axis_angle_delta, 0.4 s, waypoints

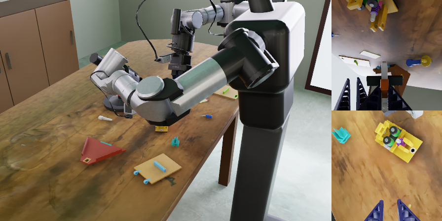R 309 3 129, -8 49 -87, 85 -43 -32, 17. L 372 104 140, -14 -70 -70, 98 -1 -18, 9. Camera -241 1130 788, 40 -76 -51, -88 -47 0

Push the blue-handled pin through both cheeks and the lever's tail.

right position: -6.2 -3.4 -3.5; rotation: -0.59 0.23 -0.77 27.8; gripper: 2.4
left position: 0.0 0.0 0.0; rotation: 0.46 -0.13 0.88 0.1; gripper: 0.0
